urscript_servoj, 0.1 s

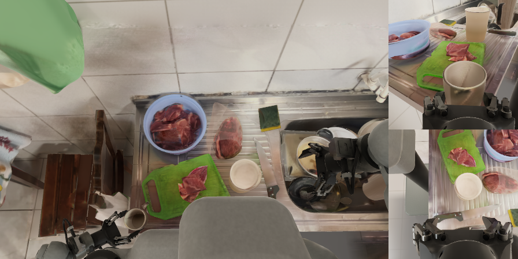R joints -37 -67 12 123 76 1 -78, 232 -278 353, 1 26 -97, 100 -2 1, 89. L joints 148 -50 -69 -128 -23 -17 45, 137 218 57, 43 -75 -50, -87 -50 1, 70. Camera 61 17 1166, 35 0 -94, -1 -100 0
servoj([-0.6478, -1.1694, 0.2149, 2.1394, 1.3276, 0.0204, -1.3632]) # right
rq_move(2) # right
servoj([2.5835, -0.8773, -1.2057, -2.2270, -0.3996, -0.3041, 0.7862]) # left
rq_move(57) # left

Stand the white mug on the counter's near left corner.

rq_move(0) # right
servoj([2.5670, -0.8688, -1.1859, -2.2104, -0.3883, -0.3087, 0.7768]) # left
rq_move(157) # left
